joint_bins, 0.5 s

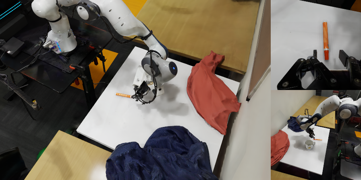R joints -1 60 -5 -74 -7 101 -18, 568 -99 61, -56 -15 -82, -26 97 0, 56. Camera 959 -814 1219, -28 52 -81, 88 48 0

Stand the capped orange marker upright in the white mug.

128 128 127 113 128 143 129 164
